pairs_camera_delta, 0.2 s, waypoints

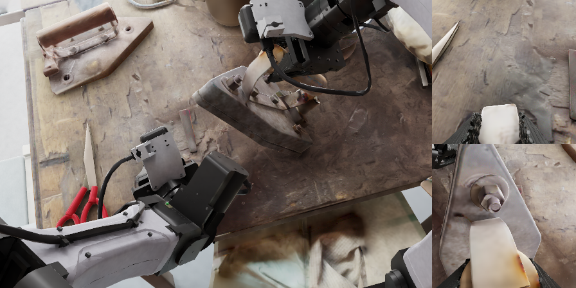R 79 -111 628, -53 37 77, -21 -93 30, 39. L -97 40 736, -38 -39 84, 89 -41 21, 30. Camera 715, -8 -44 -90

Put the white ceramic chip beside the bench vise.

R: position x=+5 y=-9 z=+18 rotation rx=-0.2 ry=+0.4 rz=+2.0 grip=-39 | L: position x=-17 y=-41 z=+2 rotation rx=+3.1 ry=+4.8 rz=+3.7 grip=-30
